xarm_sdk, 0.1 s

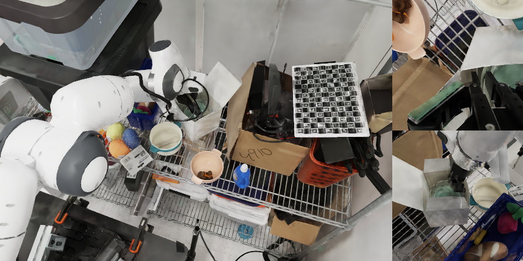R 773 -136 117, 5 -33 -94, 63 74 -23, 16. Camera 158 -366 1038, 51 20 -84, 37 -93 1
arm.set_servo_cartesian([772.8, -135.7, 117.3, -166.3, 14.1, 143.0])
arm.set_gripper_position(150)

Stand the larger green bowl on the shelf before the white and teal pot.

arm.set_servo_cartesian([783.4, -139.9, 110.2, -166.9, 15.0, 143.2])
arm.set_gripper_position(154)
